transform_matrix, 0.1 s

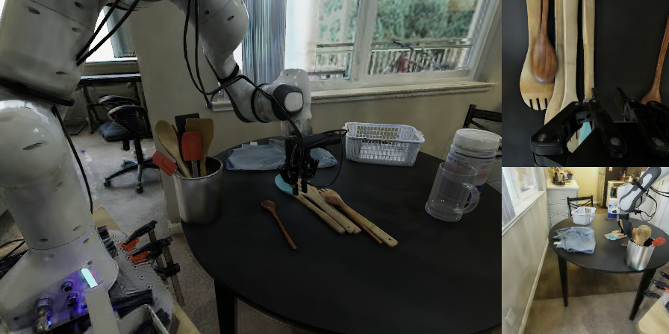R 577 -125 56, -8 -20 -98, -96 27 2, 29. Camera -2 -561 503, 59 67 -46, 74 -67 -2
matrix: -0.264 -0.961 -0.077 0.577 -0.940 0.275 -0.202 -0.125 0.215 0.019 -0.976 0.056; gripper: 0.029

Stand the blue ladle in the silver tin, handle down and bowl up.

matrix: -0.249 -0.967 -0.059 0.588 -0.946 0.255 -0.202 -0.128 0.210 0.006 -0.978 0.055; gripper: 0.028
